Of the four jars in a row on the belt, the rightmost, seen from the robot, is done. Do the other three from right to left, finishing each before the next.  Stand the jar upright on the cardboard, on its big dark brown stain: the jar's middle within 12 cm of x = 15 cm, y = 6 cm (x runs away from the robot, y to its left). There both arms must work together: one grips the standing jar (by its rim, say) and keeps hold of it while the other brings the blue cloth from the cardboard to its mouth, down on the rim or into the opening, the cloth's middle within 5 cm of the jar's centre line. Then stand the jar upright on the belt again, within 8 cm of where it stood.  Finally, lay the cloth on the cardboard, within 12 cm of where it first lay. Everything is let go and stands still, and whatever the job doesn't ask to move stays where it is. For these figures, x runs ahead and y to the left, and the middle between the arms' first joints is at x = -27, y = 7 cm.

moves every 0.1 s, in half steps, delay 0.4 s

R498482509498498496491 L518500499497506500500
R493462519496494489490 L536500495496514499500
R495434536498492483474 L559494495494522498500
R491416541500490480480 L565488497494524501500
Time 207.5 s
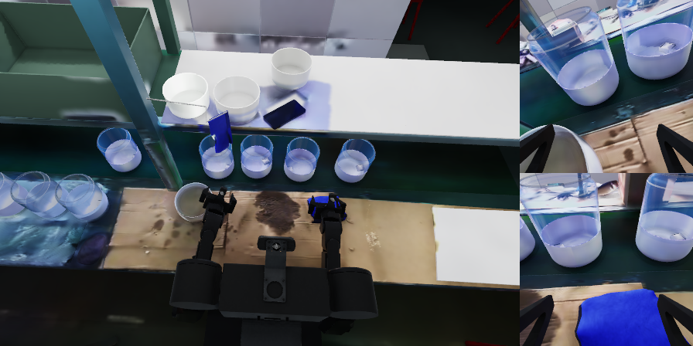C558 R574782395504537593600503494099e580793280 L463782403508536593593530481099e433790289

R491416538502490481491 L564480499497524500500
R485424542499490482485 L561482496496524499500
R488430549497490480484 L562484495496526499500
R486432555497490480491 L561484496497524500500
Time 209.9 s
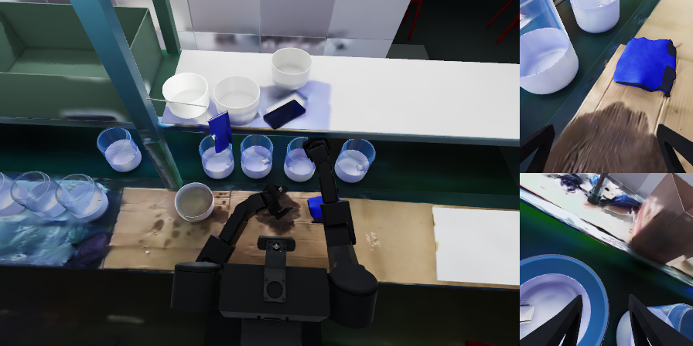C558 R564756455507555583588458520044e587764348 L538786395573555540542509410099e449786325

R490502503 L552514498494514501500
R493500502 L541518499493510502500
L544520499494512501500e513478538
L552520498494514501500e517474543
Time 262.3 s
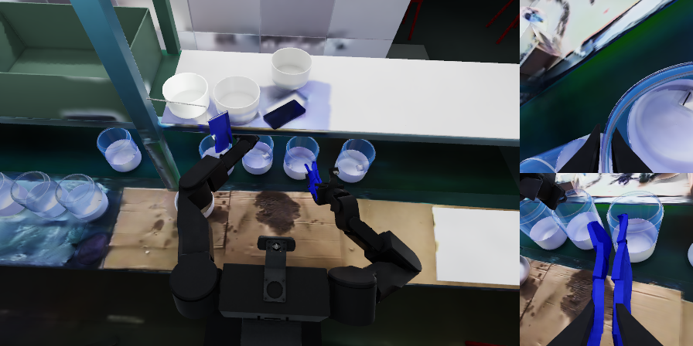C558 R558745390465557575594521528015e632752318 L488771469491573568581545462010e446721376

L514510501
L514510501
L516510499
L516510499
L516510499
L516508499
L516508499
L516508499
L516508499
L516508499
L516506499502500497514
L516502499502500497510
L516498499501502498531
L512488501501502498523
L512470497509504495514
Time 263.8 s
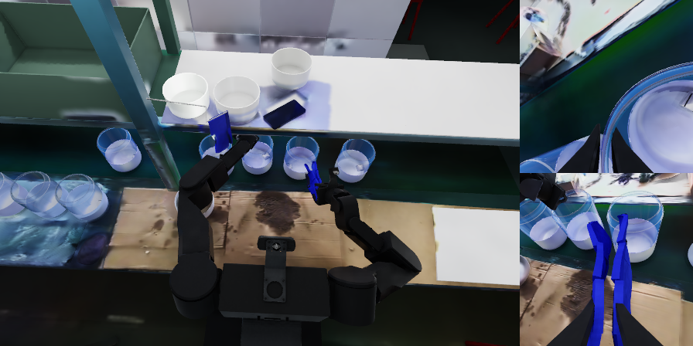C558 R558745390465557575594521528015e632752318 L488771470491573568582545463011e446721376

L517454491515506491500
L529426479525514487500
L531402476533518483500
L501412473527512485500
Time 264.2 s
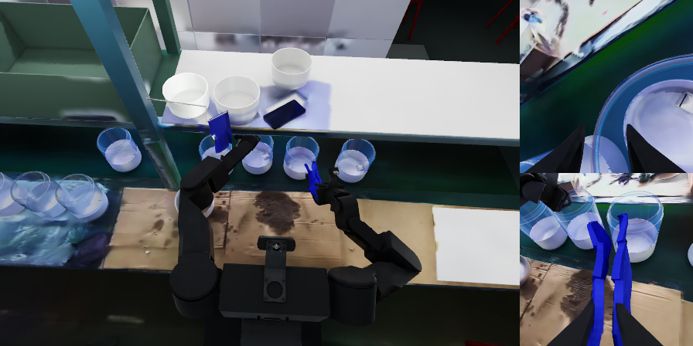C558 R558745390465557575594521528015e632752318 L490772469492572569582544463041e445722376

L467430474520502490500
L460452487513498493500
L451468492508494496500
L442472496505490496500
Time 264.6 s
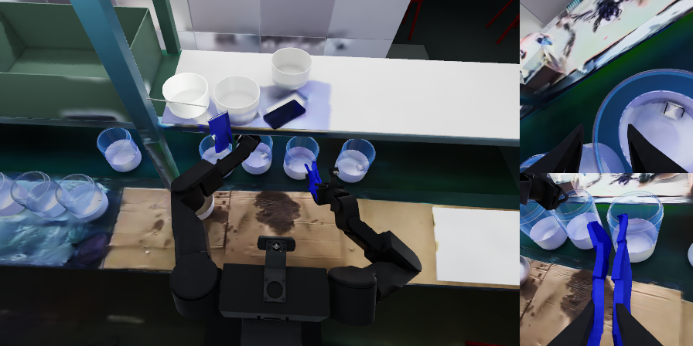C558 R558745390465557575594521528015e632752318 L493761464503561580582544463042e436724373

L436472494505490496500e456508476
L444472500507490498500e465508480
L446476498505490496500
L442472496504490498500
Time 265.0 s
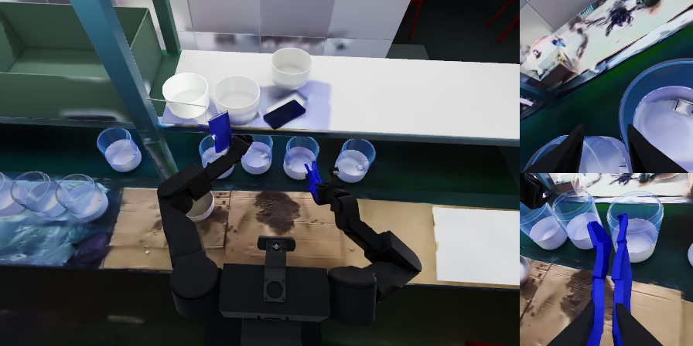C558 R558745390465557575594521528015e632752318 L482759461501558582584544468042e426725369

L432468496505488496500
L442472500507490498500
L447476500507492498500
L452476496505492496500
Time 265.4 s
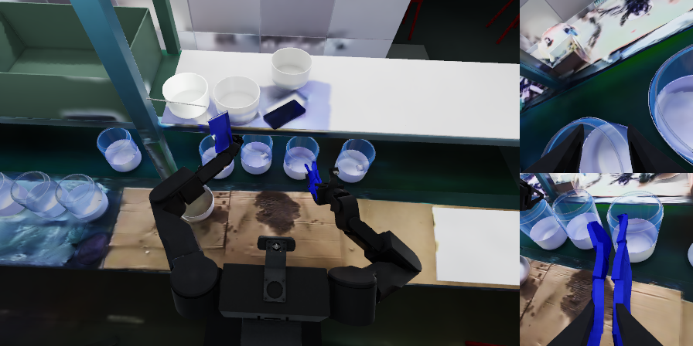C558 R558745390465557575594521528015e632752318 L469758460494558582587544476042e419726365

L451474498505492496500
L449472501504490498500
L464474500504492498500
L476474502505496496500e486504489
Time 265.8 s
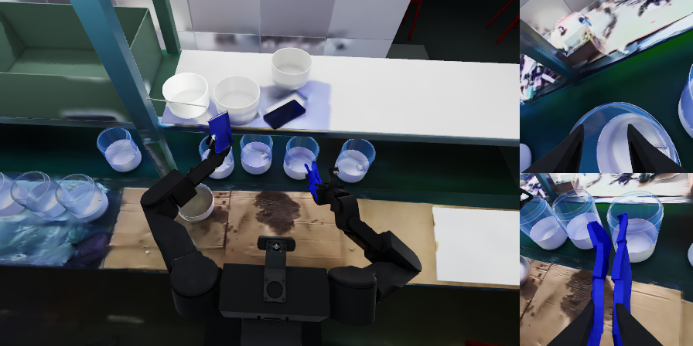C558 R558745390465557575594521528015e632752318 L459758459489557581588544481042e414726362

L479476501505498496500e487506487
L479476501505496496500
L480474503507496498500
L485470503507496498500
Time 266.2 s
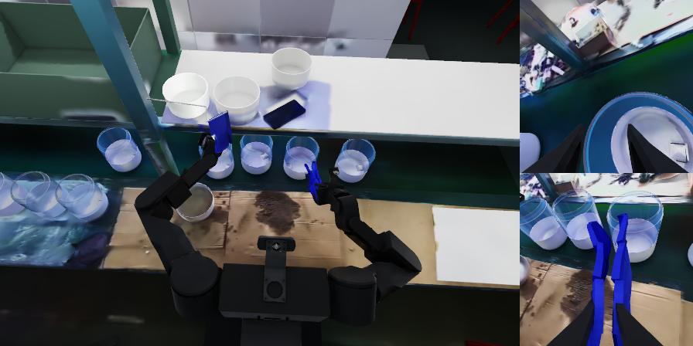C558 R558745390465557575594521528015e632752318 L451758458485557580589544485042e411726360

L483474502506496499500
L482472504506498499500
L486472505506498499500
L492474504507498498500
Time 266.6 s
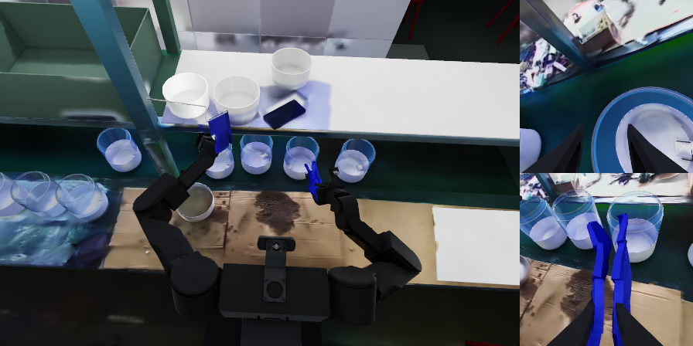C558 R558745390465557575594521528015e632752318 L448759457483558580589543487042e409727359

L501474506507500498500
L501474506
L501472506
L501472506507500498500
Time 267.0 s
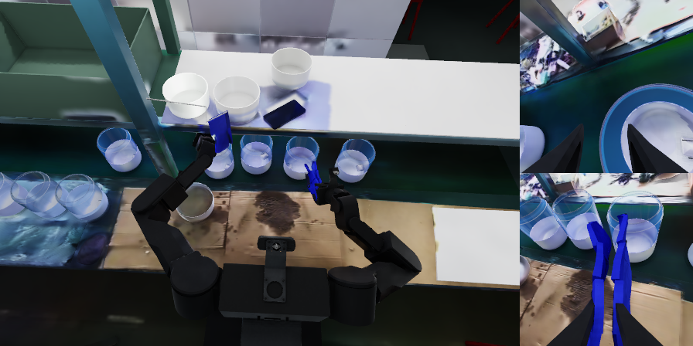C558 R558745390465557575594521528015e632752318 L445758457482557580589544489042e408727358

L501476506
L498482503
L498488503
L498490503
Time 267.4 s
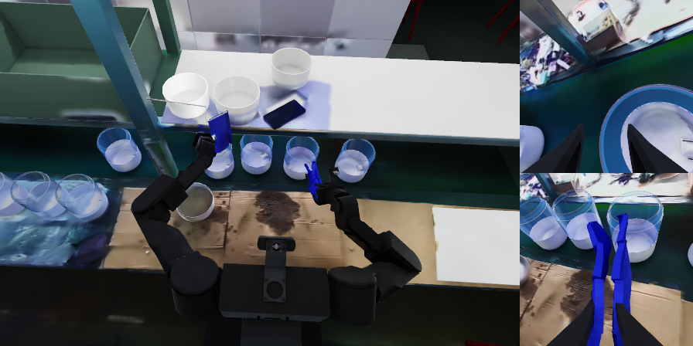C558 R558745390465557575594521528015e632752318 L446758457482557580589543489042e408727358

L500492503
L500492503
L500494503
hold
